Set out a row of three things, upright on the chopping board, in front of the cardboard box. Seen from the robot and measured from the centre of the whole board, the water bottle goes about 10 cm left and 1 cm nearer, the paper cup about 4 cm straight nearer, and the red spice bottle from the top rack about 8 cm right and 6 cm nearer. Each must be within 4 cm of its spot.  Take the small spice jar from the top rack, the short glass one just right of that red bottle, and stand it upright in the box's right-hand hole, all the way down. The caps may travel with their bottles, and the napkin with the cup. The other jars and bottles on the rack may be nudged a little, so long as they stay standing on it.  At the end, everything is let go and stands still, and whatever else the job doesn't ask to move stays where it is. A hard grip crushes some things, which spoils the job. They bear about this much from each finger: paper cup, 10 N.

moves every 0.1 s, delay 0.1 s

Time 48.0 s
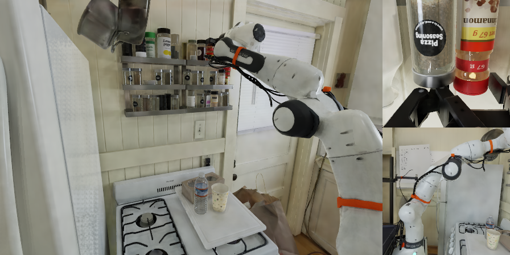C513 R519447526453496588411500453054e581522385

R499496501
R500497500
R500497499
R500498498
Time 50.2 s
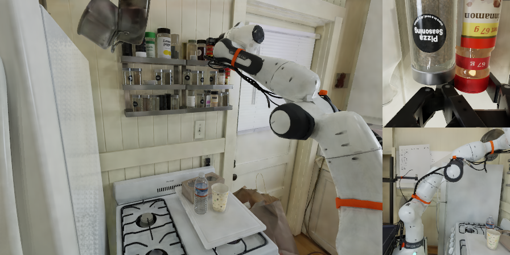C513 R519445526453493588412501453043e580524387

hold
hold
hold
hold
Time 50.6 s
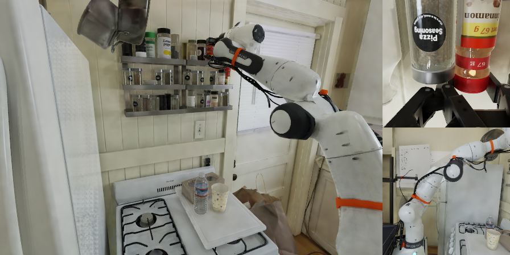C513 R519445526453494588412501453043e581524387

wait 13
R501494496502500502490
R501486492505500503490
R502478487507500504490
R502471483510500505490
R503468473506500503490
R504469464501500501490
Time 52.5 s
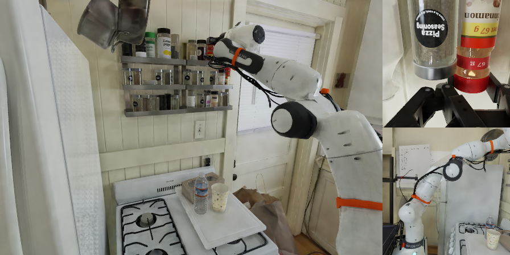C513 R520444525454491588411500454043e581522385

R506473457496499498490
R509478453491500496490
R514494453489495494490
R516508454488491494490
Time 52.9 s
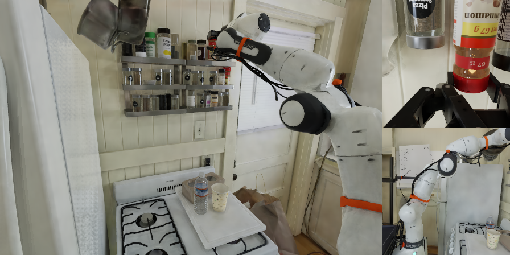C513 R521439516452498588412501452043e584516377

R513510465492492496490
R511519468495488496490
R507526470497485496490
R506526474498484497490
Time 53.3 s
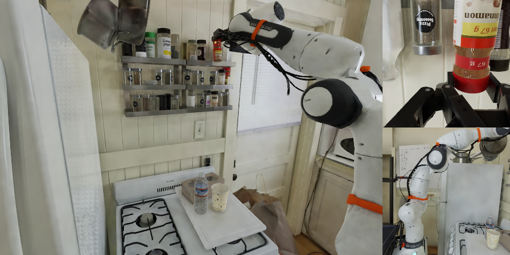C513 R525445508444510582417500444043e591508366

R510527473499484496490
R511527472499483496490
R511523473499484497490
R512523474500485498490
